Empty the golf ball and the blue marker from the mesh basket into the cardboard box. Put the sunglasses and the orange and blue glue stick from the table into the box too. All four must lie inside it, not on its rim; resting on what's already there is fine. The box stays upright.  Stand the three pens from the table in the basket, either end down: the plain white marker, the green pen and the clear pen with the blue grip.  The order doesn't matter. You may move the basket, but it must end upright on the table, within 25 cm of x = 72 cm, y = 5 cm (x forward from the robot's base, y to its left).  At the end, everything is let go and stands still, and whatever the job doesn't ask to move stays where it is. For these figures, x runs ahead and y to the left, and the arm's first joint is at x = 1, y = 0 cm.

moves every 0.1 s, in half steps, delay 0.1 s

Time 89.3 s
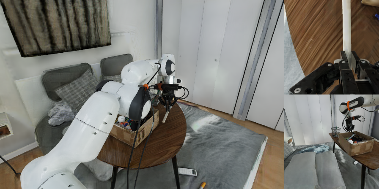C528 R533634451499596472410511541014e475564366

R506324492524494495490
R503342500525492494490
R500358507528492493490
R496382519529490492490
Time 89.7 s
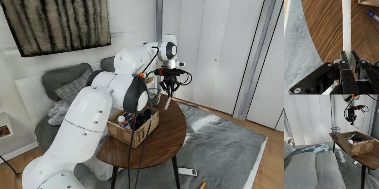C528 R536608452504599486411510544014e472553359

R490400527529490492490
R482422541532490491490
R474440551536490489490
R467460560537492488490
